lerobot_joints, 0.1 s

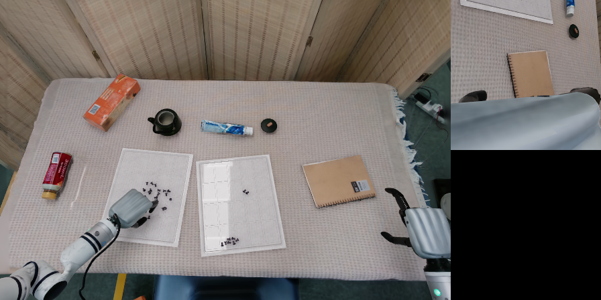R joints 2 -67 5 -88 -88 86 -5, 332 -424 196, 49 42 -77, 85 -5 52, 103, tips -17 69 145, -20 159 147, -29 79 93, -42 84 75, -56 85 63. L joints -39 -79 6 -79 86 50 11, 374 238 31, -14 -27 -95, 82 -57 4, 17, tips 6 98 114, 25 118 142, 24 81 82, 39 86 72, 57 83 68. Camera 208 -20 875, 42 1 -91, -2 -100 -2
{"right_j1.pos": 2.1, "right_j2.pos": -67.3, "right_j3.pos": 4.7, "right_j4.pos": -88.4, "right_j5.pos": -88.2, "right_j6.pos": 85.8, "right_j7.pos": -5.1, "right_grip.pos": 100, "right_thumb_x.pos": -17.4, "right_thumb_y.pos": 68.8, "right_thumb_z.pos": 144.5, "right_index_x.pos": -19.6, "right_index_y.pos": 159.3, "right_index_z.pos": 146.6, "right_middle_x.pos": -29.0, "right_middle_y.pos": 79.2, "right_middle_z.pos": 93.0, "right_ring_x.pos": -41.9, "right_ring_y.pos": 84.1, "right_ring_z.pos": 75.3, "right_little_x.pos": -56.4, "right_little_y.pos": 85.3, "right_little_z.pos": 63.2, "left_j1.pos": -38.9, "left_j2.pos": -79.1, "left_j3.pos": 5.5, "left_j4.pos": -79.1, "left_j5.pos": 86.2, "left_j6.pos": 50.2, "left_j7.pos": 11.3, "left_grip.pos": 17, "left_thumb_x.pos": 5.7, "left_thumb_y.pos": 98.2, "left_thumb_z.pos": 114.2, "left_index_x.pos": 24.9, "left_index_y.pos": 117.7, "left_index_z.pos": 142.3, "left_middle_x.pos": 23.5, "left_middle_y.pos": 80.6, "left_middle_z.pos": 82.1, "left_ring_x.pos": 39.1, "left_ring_y.pos": 85.9, "left_ring_z.pos": 72.3, "left_little_x.pos": 57.2, "left_little_y.pos": 83.0, "left_little_z.pos": 67.8}

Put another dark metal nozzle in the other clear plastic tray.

{"right_j1.pos": 2.1, "right_j2.pos": -67.3, "right_j3.pos": 4.7, "right_j4.pos": -88.4, "right_j5.pos": -88.2, "right_j6.pos": 85.8, "right_j7.pos": -5.1, "right_grip.pos": 100, "right_thumb_x.pos": -17.4, "right_thumb_y.pos": 68.8, "right_thumb_z.pos": 144.5, "right_index_x.pos": -19.6, "right_index_y.pos": 159.3, "right_index_z.pos": 146.6, "right_middle_x.pos": -28.9, "right_middle_y.pos": 79.2, "right_middle_z.pos": 93.0, "right_ring_x.pos": -41.9, "right_ring_y.pos": 84.1, "right_ring_z.pos": 75.3, "right_little_x.pos": -56.4, "right_little_y.pos": 85.3, "right_little_z.pos": 63.2, "left_j1.pos": -38.3, "left_j2.pos": -81.3, "left_j3.pos": 6.0, "left_j4.pos": -76.1, "left_j5.pos": 87.3, "left_j6.pos": 50.8, "left_j7.pos": 10.1, "left_grip.pos": 24, "left_thumb_x.pos": 5.6, "left_thumb_y.pos": 98.5, "left_thumb_z.pos": 113.6, "left_index_x.pos": 24.9, "left_index_y.pos": 116.9, "left_index_z.pos": 142.0, "left_middle_x.pos": 23.5, "left_middle_y.pos": 80.6, "left_middle_z.pos": 82.1, "left_ring_x.pos": 39.1, "left_ring_y.pos": 85.9, "left_ring_z.pos": 72.3, "left_little_x.pos": 57.2, "left_little_y.pos": 83.0, "left_little_z.pos": 67.8}
